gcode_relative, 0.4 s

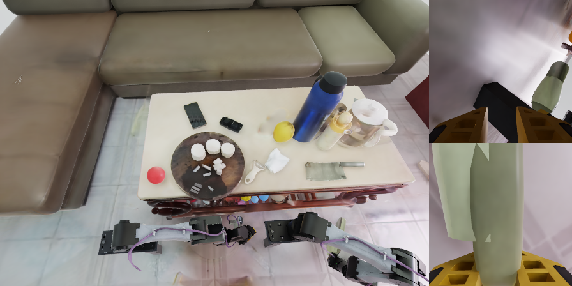R -102 -611 100, 27 -25 -93, -56 -83 6, 16. L 47 -218 72, 12 -78 -61, 43 -51 74, 19. Camera -107 -3 1290, 53 -3 -85, -6 -100 0

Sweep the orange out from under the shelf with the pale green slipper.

T1 G91 G1 X0.0 Y0.6 Z0.5 A-0.1 B0.2 C-0.3 S0.5
T2 G91 G1 X0.0 Y0.0 Z0.0 A0.0 B0.0 C0.0 S18.4
